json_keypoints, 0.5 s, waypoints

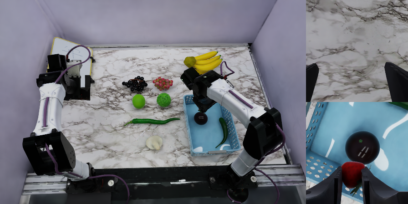R 294 -194 133, 27 -42 -87, -86 -50 -2, 25. L 333 355 173, 45 -2 -89, -3 -100 1, 89. Camera -145 47 964, 49 -2 -87, -3 -100 0
{"right": {"points": [262.1, -143.3, 237.1, 313.5, -182.8, 133.7, 274.7, -205.4, 132.8]}, "left": {"points": [278.0, 357.6, 280.0, 331.2, 300.8, 173.5, 334.1, 409.9, 172.7]}}

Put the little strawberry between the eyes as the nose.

{"right": {"points": [272.1, -2.0, 263.3, 331.5, -15.7, 159.5, 324.3, -34.3, 159.7]}, "left": {"points": [278.1, 357.7, 280.0, 331.1, 300.7, 173.6, 334.2, 409.8, 172.7]}}
